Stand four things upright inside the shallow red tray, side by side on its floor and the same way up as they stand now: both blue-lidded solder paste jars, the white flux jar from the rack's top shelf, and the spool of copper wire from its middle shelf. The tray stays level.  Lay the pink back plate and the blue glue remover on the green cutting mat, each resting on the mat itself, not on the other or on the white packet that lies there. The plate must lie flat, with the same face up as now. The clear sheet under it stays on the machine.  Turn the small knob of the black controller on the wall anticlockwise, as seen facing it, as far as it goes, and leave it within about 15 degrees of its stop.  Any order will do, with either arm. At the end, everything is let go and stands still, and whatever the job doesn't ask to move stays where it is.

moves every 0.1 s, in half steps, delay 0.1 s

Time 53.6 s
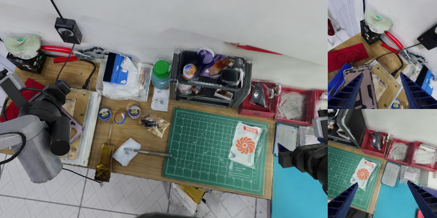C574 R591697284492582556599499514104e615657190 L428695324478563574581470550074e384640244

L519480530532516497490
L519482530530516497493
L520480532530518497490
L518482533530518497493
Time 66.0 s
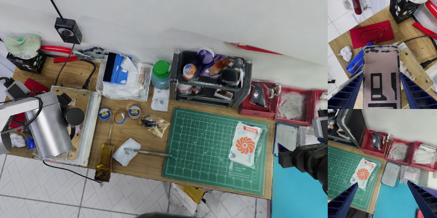C574 R591697284492582556599499514104e615657190 L422710309462586535568500574076e391634257

Le500490502
hold
hold
hold
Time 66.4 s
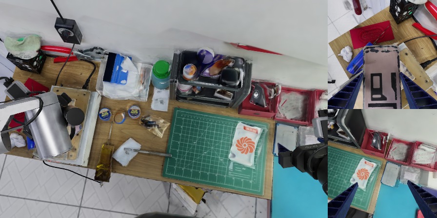C574 R591697284492582556599499514104e615657190 L422710309462585535568500574076e391634257

L523500495498516500500
L547500491498532500500
L559500490500538498500
L559502490501538498500
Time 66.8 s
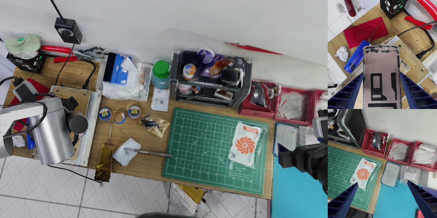C574 R591697284492582556599499514104e615657190 L429710307469586541580500560076e391634258

L559502490502538500500
L561502488500540500500
L561500490500540500500
L559500490500538500500
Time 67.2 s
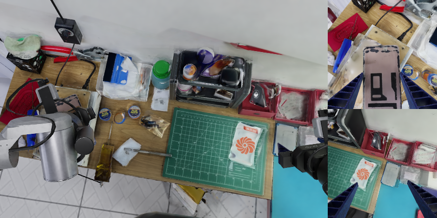C574 R591697284492582556599499514104e615657190 L440710306480586548592500538076e392635258

L559500488500538500500
L559500488500538500500
L559502488500538498500
L559502490500538498500
